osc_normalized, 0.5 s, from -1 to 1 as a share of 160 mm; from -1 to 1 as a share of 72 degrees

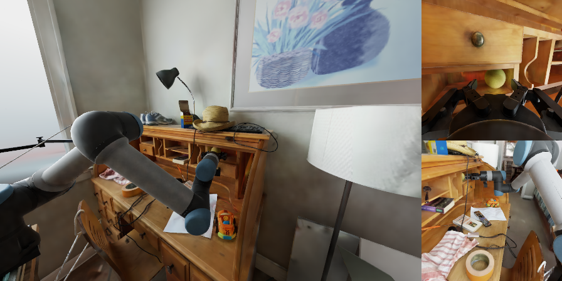R 708 -401 283, 93 35 -7, -35 94 0, 85. Camera 93 -732 509, 84 50 -21, 51 -86 0

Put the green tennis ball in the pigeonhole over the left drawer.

[0.024, 0.003, -0.003, 0.000, 0.000, 0.000, -1.00]
